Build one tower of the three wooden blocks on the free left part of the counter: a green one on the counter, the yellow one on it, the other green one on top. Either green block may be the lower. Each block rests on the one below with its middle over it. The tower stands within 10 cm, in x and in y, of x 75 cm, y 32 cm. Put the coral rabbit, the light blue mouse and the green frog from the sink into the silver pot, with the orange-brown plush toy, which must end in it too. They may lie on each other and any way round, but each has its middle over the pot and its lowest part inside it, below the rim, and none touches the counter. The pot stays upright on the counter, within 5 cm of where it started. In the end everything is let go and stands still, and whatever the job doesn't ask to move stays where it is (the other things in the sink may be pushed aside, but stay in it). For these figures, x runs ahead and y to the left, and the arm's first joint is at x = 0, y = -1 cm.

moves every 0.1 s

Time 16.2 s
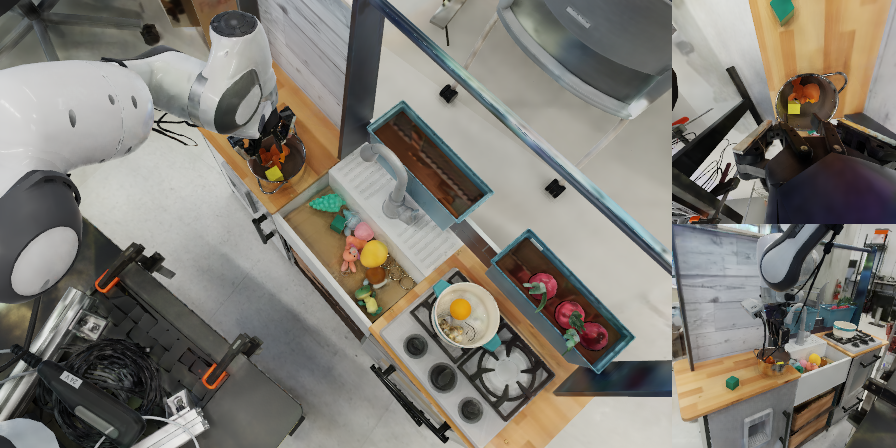C573 R465742365501599484584508554045e414608289

hold
hold
hold
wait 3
R503509500501498500500
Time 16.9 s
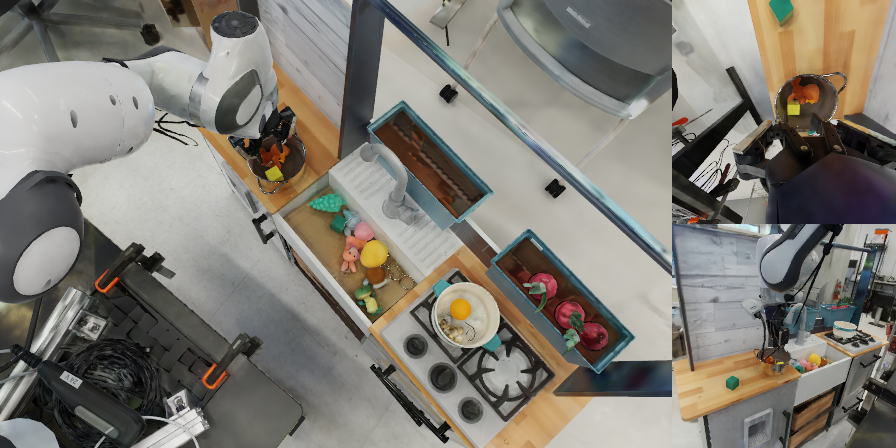C573 R465742365501599485584508554045e414609289

R505519501501496499500
R506526500501497499500
R506530500502498499500
R505529501
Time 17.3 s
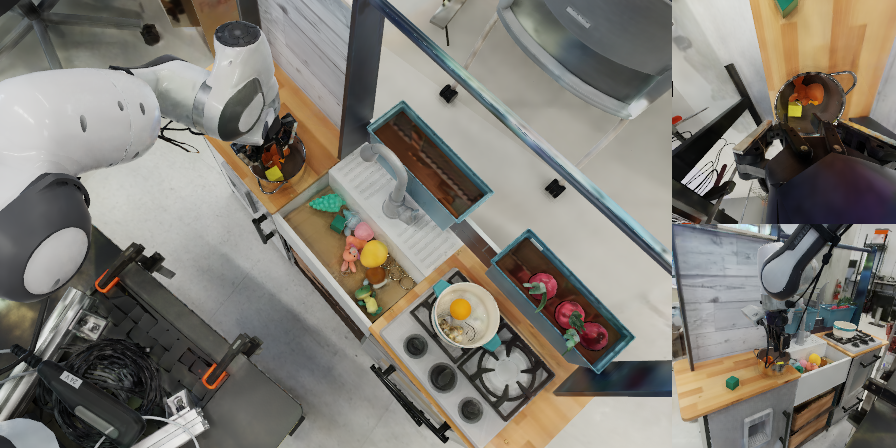C573 R465748364501599484583508556045e415612290

R504525501
R504522502
R505520502
R505520503
